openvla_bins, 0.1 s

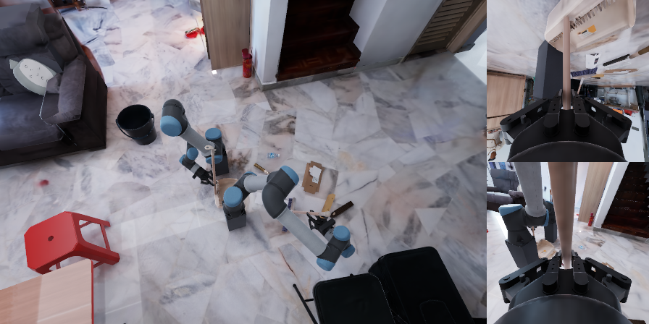R 401 310 1442, -46 -51 72, 84 -52 17, 18. L -223 157 1817, 78 63 7, 53 -71 47, 17. Camera 1923, 0 -50 -87

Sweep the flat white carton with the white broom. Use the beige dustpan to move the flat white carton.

117 118 133 128 124 123 1 128 128 128 128 128 128 1
